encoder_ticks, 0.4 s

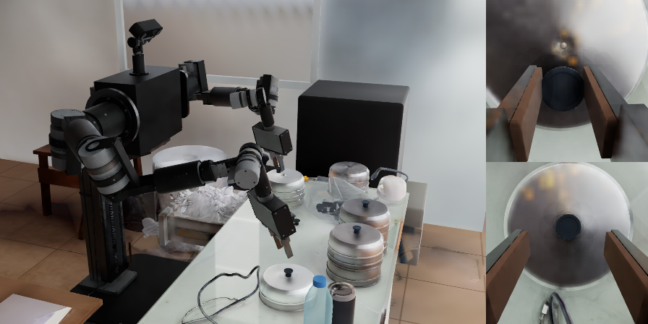R joints -7 49 27 -55 84 88 -33, 692 -509 148, 24 24 -94, 71 -71 -1, 44. L joints -8 108 156 63 106 126 -138, 508 77 145, 15 27 -95, 88 -48 0, 23. Camera 1021 -1742 852, -32 88 -34, 94 34 0
1971,2610,2351,1420,3001,3054,1675,44,1962,3275,3826,2768,3257,3484,483,23

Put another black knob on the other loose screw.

1971,2610,2351,1420,3001,3054,1675,44,1967,3275,3827,2769,3259,3482,481,0
